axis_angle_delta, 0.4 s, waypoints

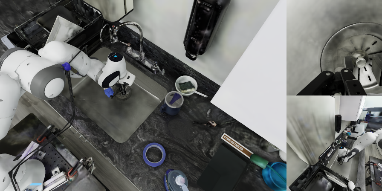R 632 45 6, -1 -1 -100, 49 87 -1, 33. Camera 266 -452 1102, 35 31 -88, 66 -75 0

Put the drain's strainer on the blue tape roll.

position: 0.2 0.0 -2.0; rotation: 0.69 -0.72 -0.01 0.4; gripper: 0.0
